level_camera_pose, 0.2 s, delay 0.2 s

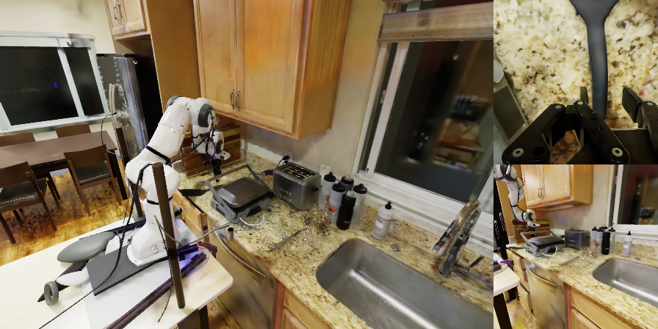R -208 777 1368, -6 100 -4, -37 1 93, 40. Camera 1089, 0 44 90, 100 0 0
R448694592494600496463501593040

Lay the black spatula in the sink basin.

R448705592494600495455501589041
